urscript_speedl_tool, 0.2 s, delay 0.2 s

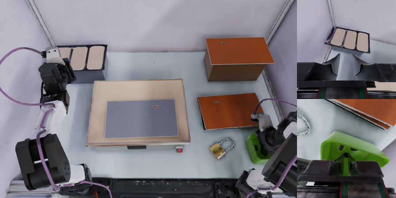R 476 918 323, -9 97 24, 92 -1 40, 11. L -361 712 602, -20 25 95, 97 -6 22, 41. Camera 937, -1 84 54, 100 2 0

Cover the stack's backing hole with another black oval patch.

speedl(in_tool([0.020, -0.002, -0.088, 0.03, -0.01, 0.01]), a=5) # right
rq_move(255) # right
speedl(in_tool([-0.034, -0.002, 0.025, -0.02, 0.20, -0.72]), a=5) # left
rq_move(137) # left
